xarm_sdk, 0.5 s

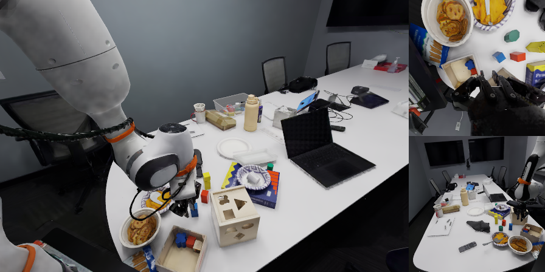R 339 -154 129, -1 0 -100, 97 -24 -1, 30. Camera 33 -380 683, 76 35 -55, 38 -92 -7
arm.set_servo_cartesian([338.8, -154.1, 128.5, -179.4, 0.0, 75.9])
arm.set_gripper_position(293)

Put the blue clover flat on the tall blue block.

arm.set_servo_cartesian([280.1, -155.5, 108.0, -180.0, -0.2, 65.9])
arm.set_gripper_position(298)
